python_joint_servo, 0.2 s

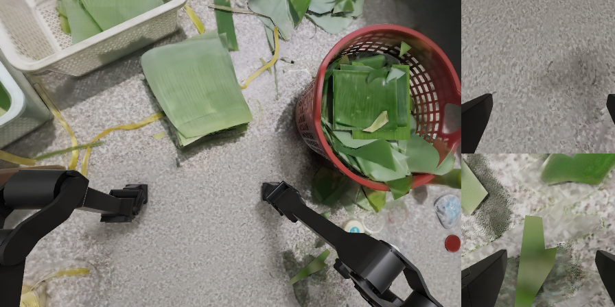R joints 43 104 79 -63 0 -92, -250 -461 88, -2 -3 -100, -72 -70 4, 67. L joints -1 69 74 -45 0 0, -346 237 297, -77 1 -64, 2 100 0, 86. Camera 125 -5 673, 2 -12 -99, 0 -99 12
right.servo_j([0.748, 1.815, 1.374, -1.093, -0.006, -1.598])
right.gripper.move(0.067)
left.servo_j([-0.023, 1.197, 1.292, -0.790, -0.004, 0.004])
left.gripper.move(0.086)

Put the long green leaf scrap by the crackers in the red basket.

right.servo_j([0.604, 1.915, 1.317, -1.000, -0.004, -1.594])
